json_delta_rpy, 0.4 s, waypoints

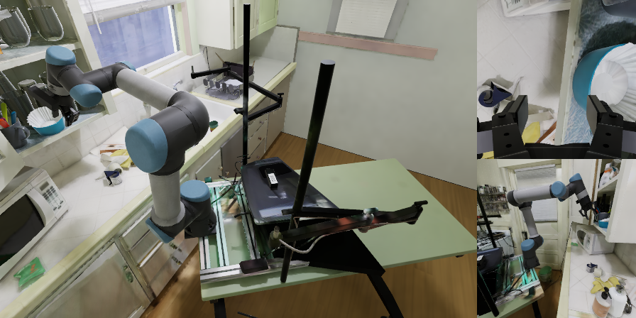R 475 -256 451, 44 -23 -87, 73 -47 50, 49. Camera -62 674 954, -13 -75 -65, -99 17 0

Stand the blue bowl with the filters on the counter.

{"arm": {"position": {"x": 20.9, "y": -27.7, "z": 24.9}, "rotation": {"roll": -2.0, "pitch": 1.0, "yaw": 6.0}, "grip": 0.55}}
